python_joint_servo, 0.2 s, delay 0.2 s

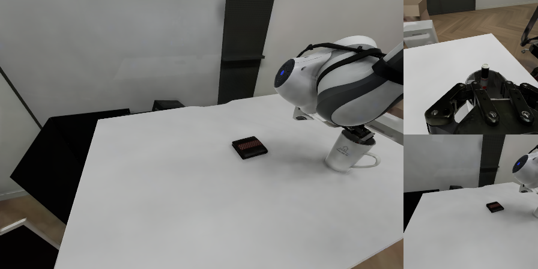R joints 6 32 -9 -118 -54 110 -31, 470 -212 141, -32 -81 -49, -93 36 1, 34. Camera 284 389 427, 73 -30 -61, -37 -93 2
arm.servo_j([0.111, 0.564, -0.151, -2.060, -0.948, 1.923, -0.546])
arm.gripper.move(0.034)

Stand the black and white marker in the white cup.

arm.servo_j([0.149, 0.437, -0.129, -2.062, -0.901, 1.810, -0.621])
arm.gripper.move(0.049)
